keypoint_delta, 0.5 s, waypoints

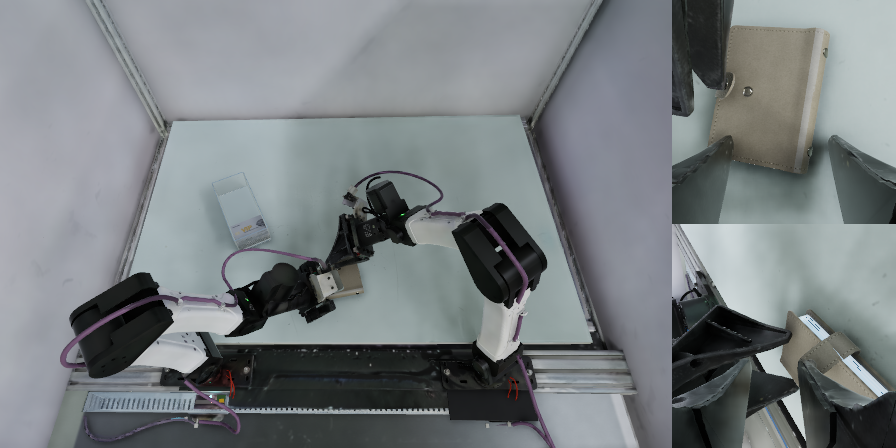R -24 879 415, -85 53 -7, 50 84 22, 33. L -45 914 355, 74 52 42, 36 22 -91, 68. Camera 944, -2 86 51, 100 2 0

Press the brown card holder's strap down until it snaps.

R500505495505510500503501495 L498503498498504494496504503
